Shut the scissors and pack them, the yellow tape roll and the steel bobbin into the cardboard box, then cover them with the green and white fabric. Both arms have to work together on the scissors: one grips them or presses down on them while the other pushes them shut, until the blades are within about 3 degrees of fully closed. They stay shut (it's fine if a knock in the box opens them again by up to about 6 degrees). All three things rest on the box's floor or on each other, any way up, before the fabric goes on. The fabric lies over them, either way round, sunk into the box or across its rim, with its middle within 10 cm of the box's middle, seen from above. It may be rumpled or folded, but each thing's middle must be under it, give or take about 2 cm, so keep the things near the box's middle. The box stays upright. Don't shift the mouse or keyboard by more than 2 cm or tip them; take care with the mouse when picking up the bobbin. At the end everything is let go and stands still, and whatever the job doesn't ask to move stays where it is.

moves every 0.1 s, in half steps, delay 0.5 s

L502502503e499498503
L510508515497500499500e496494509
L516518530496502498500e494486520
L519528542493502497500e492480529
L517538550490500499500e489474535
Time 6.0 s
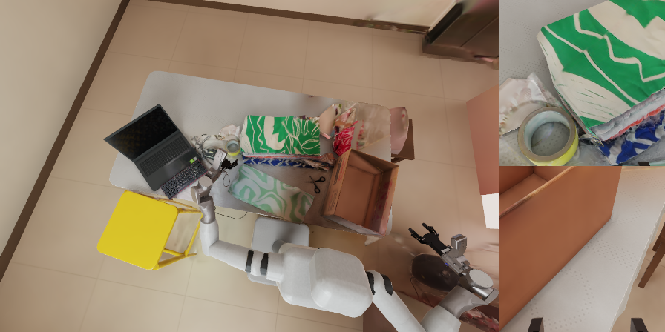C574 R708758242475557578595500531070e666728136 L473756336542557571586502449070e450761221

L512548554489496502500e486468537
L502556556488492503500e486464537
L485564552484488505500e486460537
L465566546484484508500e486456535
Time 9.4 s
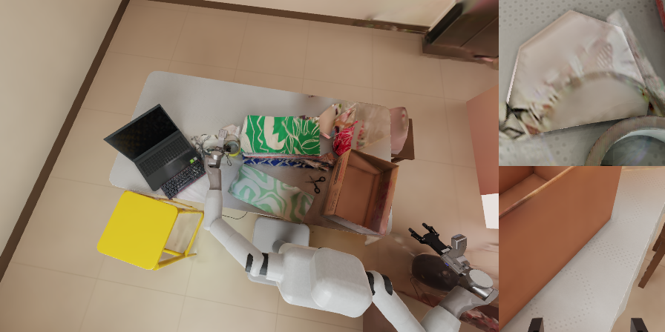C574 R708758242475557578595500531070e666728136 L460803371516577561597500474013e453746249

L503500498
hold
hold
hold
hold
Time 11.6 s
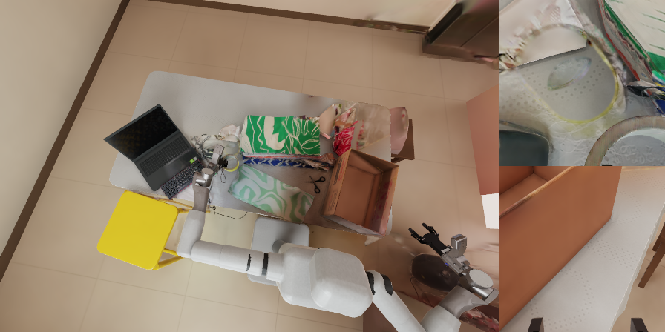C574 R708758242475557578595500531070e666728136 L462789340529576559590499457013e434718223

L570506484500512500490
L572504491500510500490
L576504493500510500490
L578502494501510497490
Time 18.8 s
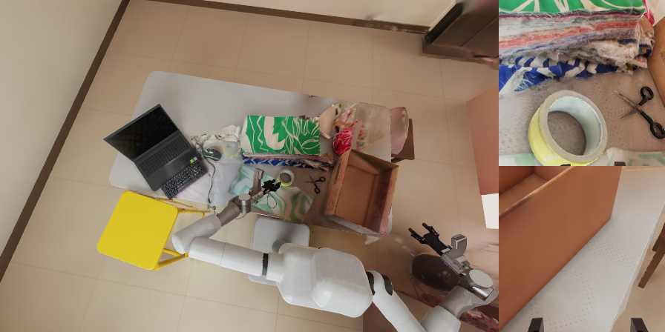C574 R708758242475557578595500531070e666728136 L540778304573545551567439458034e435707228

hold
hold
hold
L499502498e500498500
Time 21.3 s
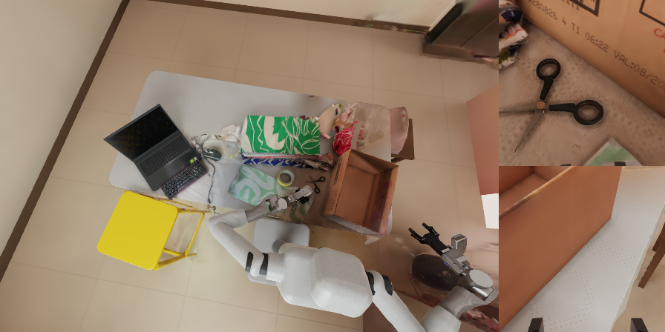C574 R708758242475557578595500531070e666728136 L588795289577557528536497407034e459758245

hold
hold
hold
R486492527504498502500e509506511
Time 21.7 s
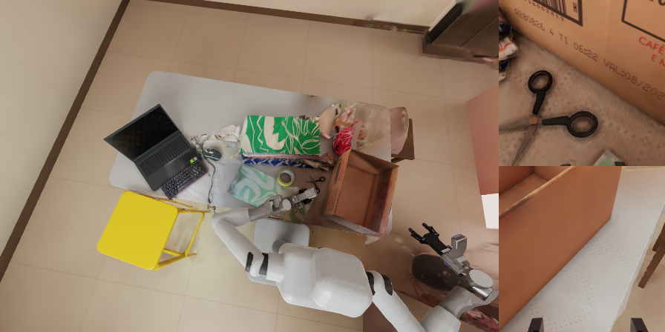C574 R708758243475557578595500531070e668729138 L590794289577557529535500406034e461758248

R452470593509494506500e532520537
R407442657511486510500e556532571
R371420675511478507500e569528591
R370418647508480502500e559514588
R407440589505486497500e538504561
R457470536502492496500e517500527
R489490509
hold
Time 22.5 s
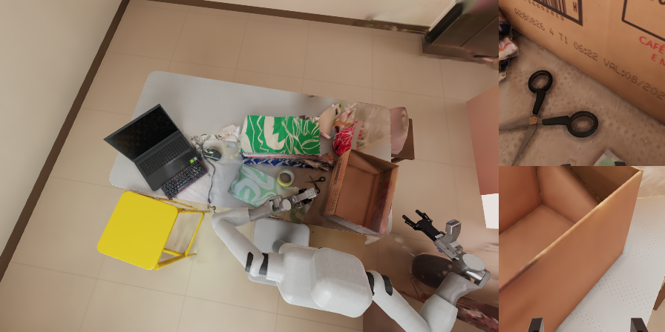C574 R690747271465551579592504538070e675732147 L590794289577557529535500406034e461758248

hold
hold
R498500501e500502500
R497502502501500502500e499506503
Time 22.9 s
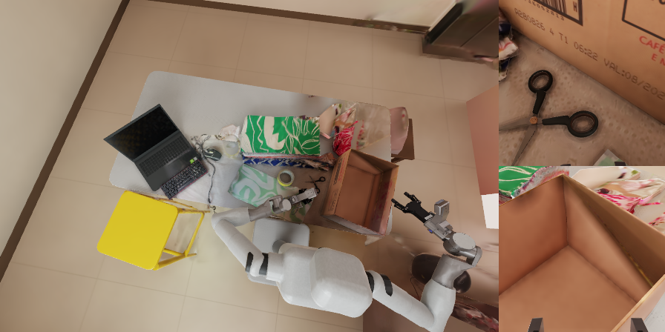C574 R682742278462551578591502542070e680733155 L590794289577557529535500406034e461758248

R493504507502498503500e500508504
R487504510e501512509
R482504513501498506500e500516512
R476502518501496506500e501520516
R472504522503496505500e503522520
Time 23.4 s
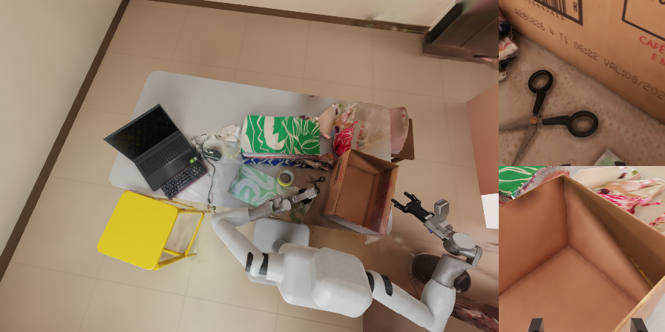C574 R681742279462550578590503543070e680734155 L590794289577557529535500406034e461758248

R465502527504496507500e503524524
R459500528504494507500e503526527
R454498531504492507500e504526533
R448496534504490507500e505526539
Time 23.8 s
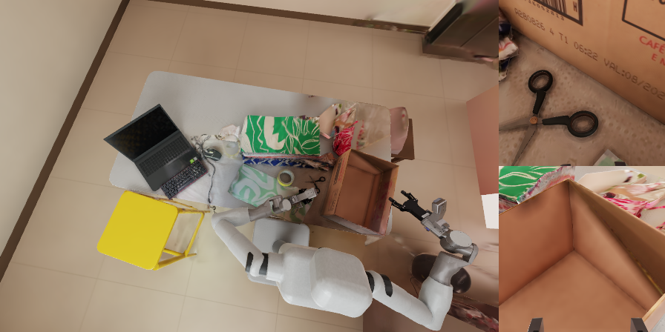C574 R677743282459548577589506544070e680737158 L590794289577557529535500406034e461758248

R442494536503488505500e506524543
R436488537505488504500e505522546
R430484539506488501500e507518550
R426482537506486501500e507516552
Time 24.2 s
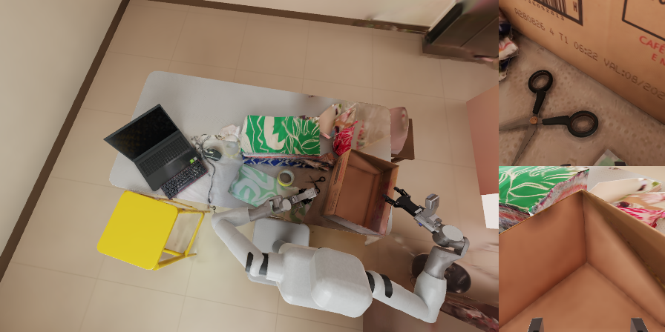C574 R670744287454545577588509548070e681741163 L590794289577557529535500406034e461758248

R423480536504484500500e507512557
R422478534503484498500e508506561
R420474534504484495500e508500561
R419474529505484492500e509494563
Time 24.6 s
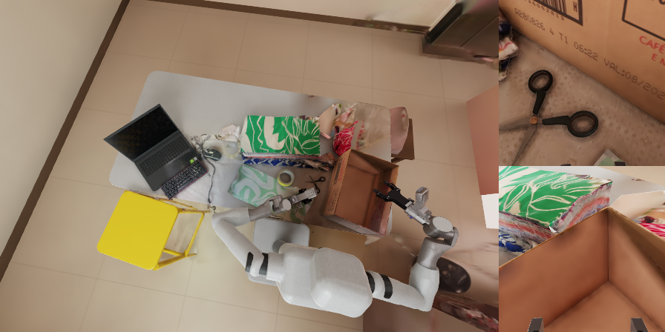C574 R656743295446542573582511556070e682745173 L590794289577557529535500406034e461758248

R420474526505482490500e508488561
R422474523504484488500e508482561
R427474519505486485500e508476559
R430476513506486482500e509470556
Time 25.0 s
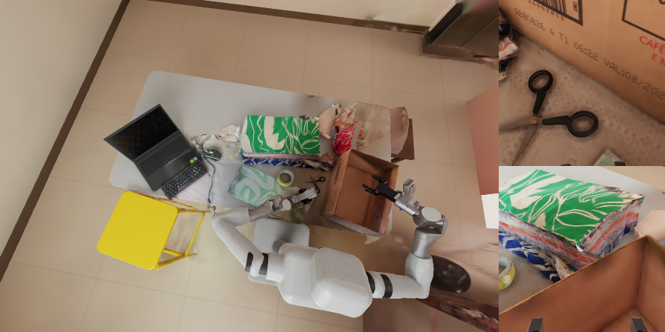C574 R643741301439542568577509563070e683746182 L590794289577557529535500406034e461758248

R438478510504486481500e507466552
R444480509503488479500e507462550
R451482509505490478500e507458545
R459486507505492478500e505456539
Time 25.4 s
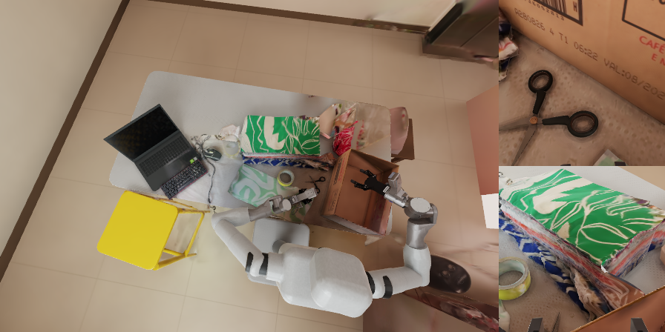C574 R627737305436545562570502571070e685743194 L590794289577557529535500406034e461758248

R468488506504494476500e505454535
R476490503504496476500e505450530
R483490503506496475500e503450524
R490492504504498476500e503450520
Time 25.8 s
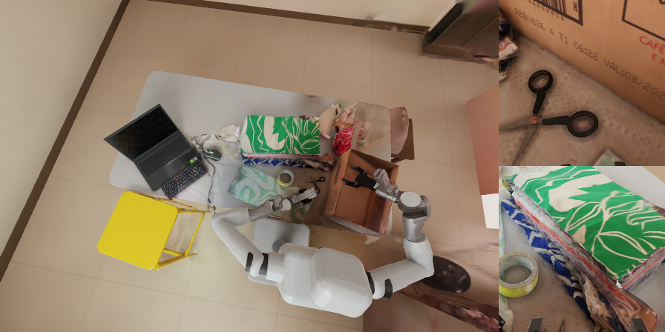C574 R615735307439554557563490577070e686735204 L590794289577557529535500406034e461758248

R499492506504500476500e502452515
R503492505505502478500e502454511
R508492505506502480500e501458506
R511494503504502481500e500460504
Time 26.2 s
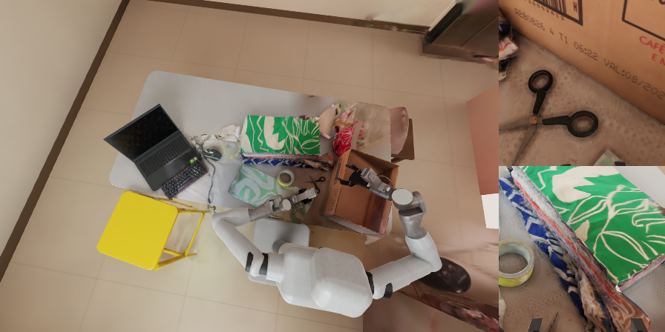C574 R611734308447563557559479578070e687726210 L590794289577557529535500406034e461758248

R514494503503504482500e499464503
R514492503502504485500e500468500
R514492503503504486500e500472500
R514494503504504488500e501478497
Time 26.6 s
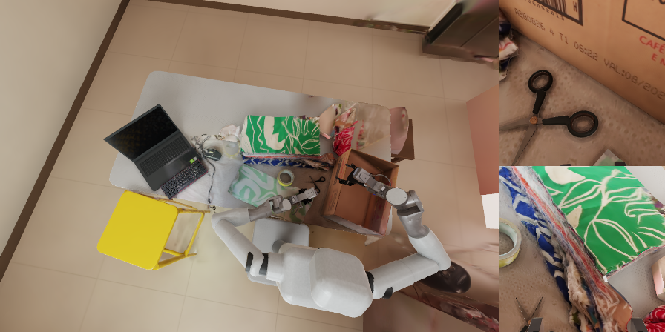C574 R612734308456568559556470577070e688719212 L590794289577557529535500406034e461758248

R511496503504502491500e501482497
R508496502501502494500e501486497
R506496501e501492497
Re500496500
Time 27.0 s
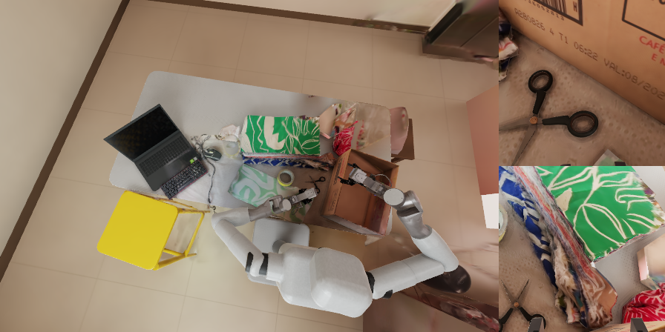C574 R616733309466572561555462575070e688712212 L590794289577557529535500406034e461758248

hold
hold
hold
hold
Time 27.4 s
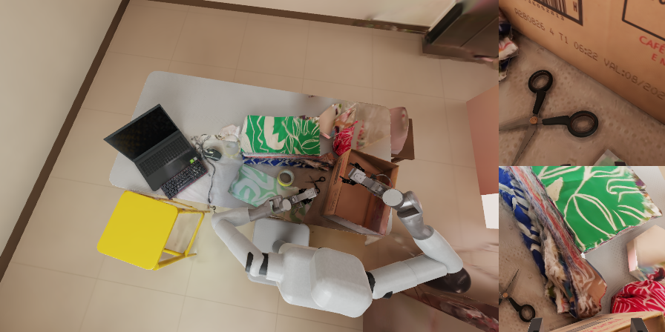C574 R617732309470572562554460574070e688709212 L590794289577557529535500406034e461758248

R494508501499498498500e499498506
R475530506492492498500e491494524
R451560509482484497500e481488549
R434590511472478494500e467482572
R426614506464474487500e453476588
R427632501460472480500e436470598
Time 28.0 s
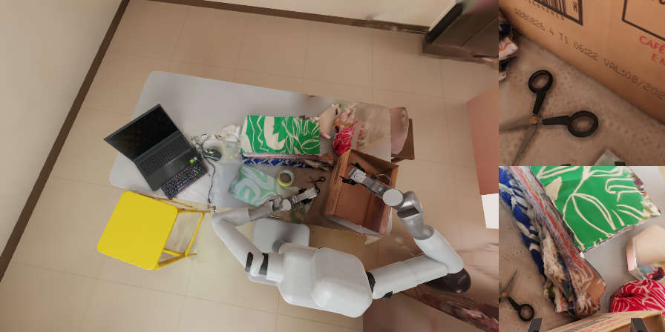C574 R616734310469573561553460575070e686708215 L590794289577557529535500406034e461758248

R439644493460472473500e423466600
R462648488462472465500e409464597
R490640487465474458500e398462590
R517620494470476452500e390462578
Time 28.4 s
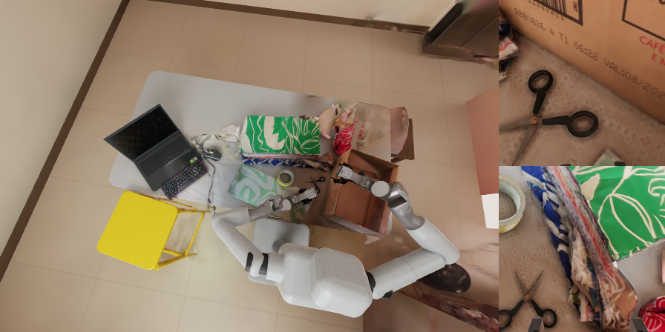C574 R605749311465584543541472587070e681706224 L590794289577557529535500406034e461758248

R539594502477478451500e388466565
R554566511484482451500e391470549
R560538521489486452500e400474536
R555514524493488459500e413480526
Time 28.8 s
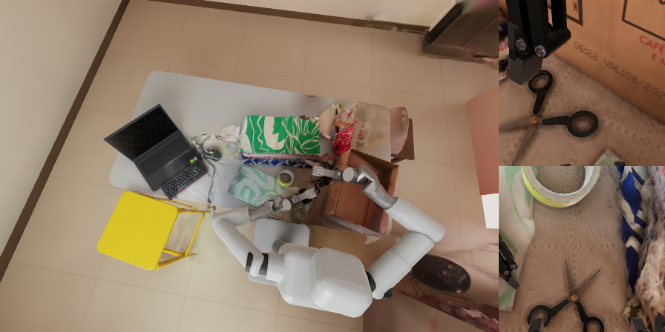C574 R598781308484598509516494598070e662698244 L590794289577557529535500406034e461758248

R543500523497490469500e434484515
R528496518500494481500e460490508
R510498508500498493500e483496503
hold
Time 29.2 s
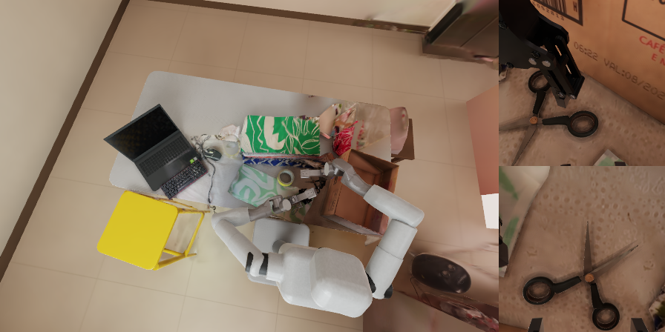C574 R608793310516599497504503600070e643693254 L590794289577557529535500406034e461758248

hold
hold
hold
R503510501500498500460 L508508505500500500480
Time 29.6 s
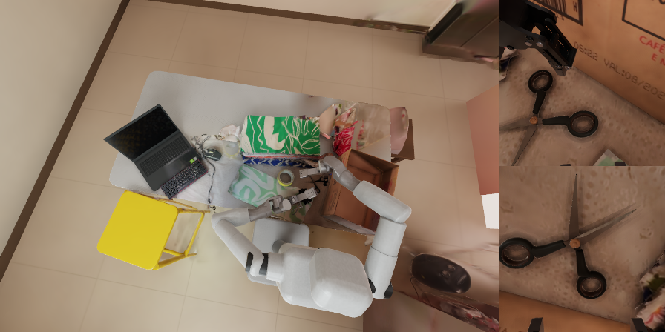C574 R613793313527596497501503600070e635691256 L590794289577557529535500406034e461758248

R507520503500500500460 L515514509500500500480
R508528502499500498461 L522518510500502500486
R508530502499500498480e513534506 L522516510
R506528501500500500491e518536506 L522516510
R501528497 L520514509
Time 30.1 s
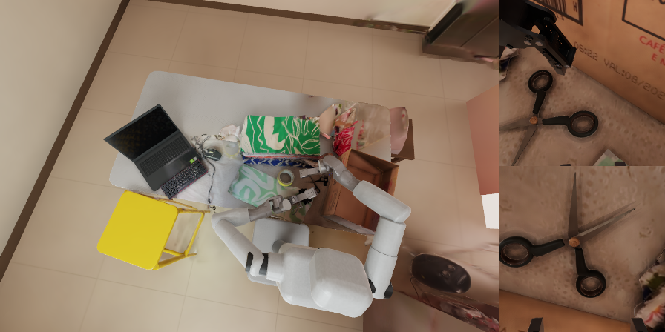C574 R613794313527596497500503600049e635692256 L591795290577557529535500406023e463759248

R502522499 L519512507
R503520501 L516512507
R500514500 L511506503
R500512500 L508508502
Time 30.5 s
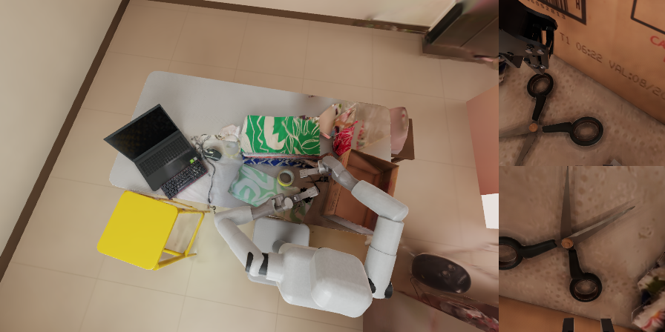C574 R615799314528596497500503600019e635696257 L595799292577557528534500406014e466760250

R500510500 L510510501
R502512499e508520502 L510512501
R502512499e508520502 L510510501
R498512497 L508510502
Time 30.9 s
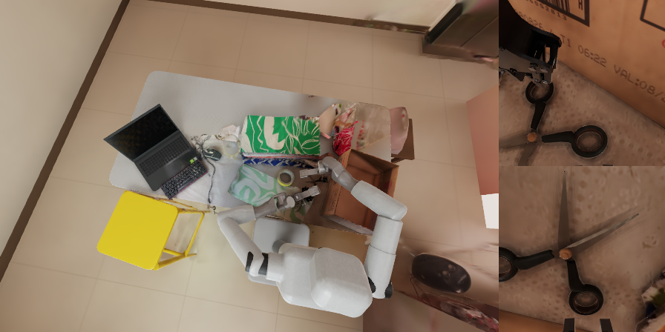C574 R615801314527596497501503600019e637699258 L597801293577557528534500406014e468761251

R496510498 L507508500
R499510498 L507508500
R499510498 L509506499
R500508500 L509508499
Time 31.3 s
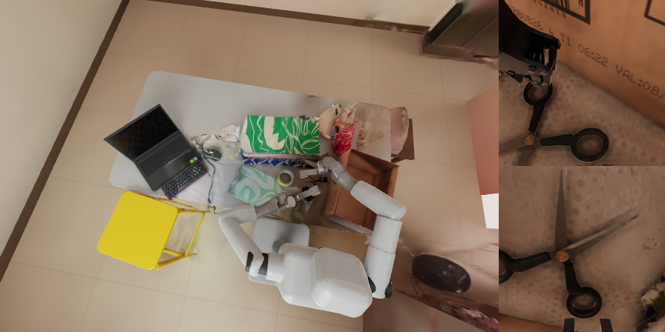C574 R615803314528596497500503600019e637701258 L598803294577557528534500406014e470762251

R500508500 L507506500
R498510501 L504504500
R497512499
R499510498
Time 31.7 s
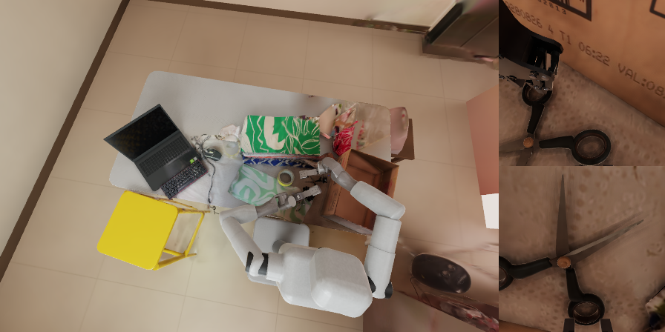C574 R615804314528596497501503600019e637702258 L599805294577557528534500406014e471763251

R499512498
R499512498
R499512498
R499508498
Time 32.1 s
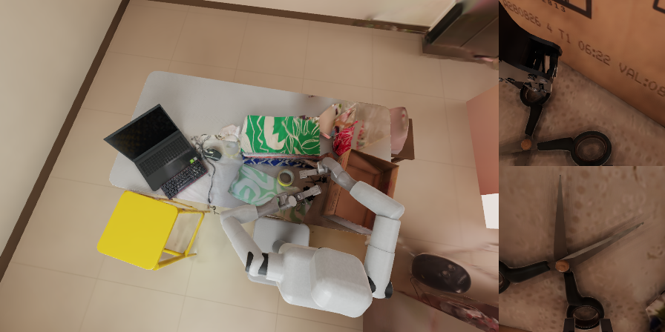C574 R615806314527596497501503600019e637703258 L600805295577557528534500406014e472763251

R499508498
R499508498
R499506498
R498506497
